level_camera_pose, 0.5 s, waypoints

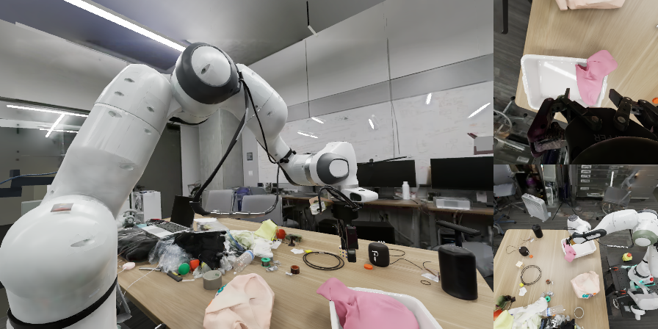R 298 274 606, 3 100 0, 27 0 96, 84. Camera 519, 0 -3 100, 100 5 0
R574569402503600500527500596084

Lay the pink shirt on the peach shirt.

R589579398500600500525501597084
